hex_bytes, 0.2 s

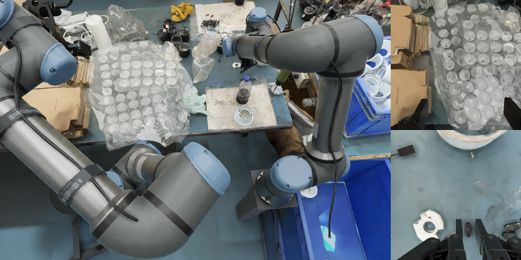R 249 932 858, 0 100 0, 54 0 -84, 17. L -389 531 534, -4 87 49, 100 0 10, 88. Camera 961, -1 89 46, 100 1 0

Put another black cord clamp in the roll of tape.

800801866808807801CD9800800800800800800000
